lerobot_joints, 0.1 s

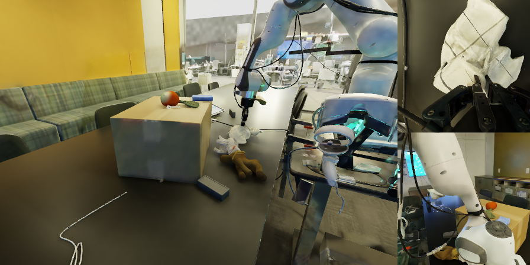R joints -21 43 -1 -123 26 169 -68, 500 -228 95, 8 3 -100, -34 94 0, 9. Camera 185 887 483, 46 -81 -37, -87 -50 0
{"j1.pos": -20.9, "j2.pos": 43.1, "j3.pos": -1.3, "j4.pos": -122.5, "j5.pos": 26.4, "j6.pos": 169.1, "j7.pos": -67.8, "grip.pos": 11}

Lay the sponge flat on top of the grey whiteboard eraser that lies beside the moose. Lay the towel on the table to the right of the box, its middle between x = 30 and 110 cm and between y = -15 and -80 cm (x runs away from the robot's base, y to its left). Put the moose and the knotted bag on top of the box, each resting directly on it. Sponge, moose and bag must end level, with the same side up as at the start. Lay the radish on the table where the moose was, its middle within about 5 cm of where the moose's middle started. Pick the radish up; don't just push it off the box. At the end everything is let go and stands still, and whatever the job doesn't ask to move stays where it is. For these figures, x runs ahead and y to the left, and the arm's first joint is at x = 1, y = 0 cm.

{"j1.pos": -22.2, "j2.pos": 46.9, "j3.pos": 0.1, "j4.pos": -118.7, "j5.pos": 26.4, "j6.pos": 169.8, "j7.pos": -68.8, "grip.pos": 0}
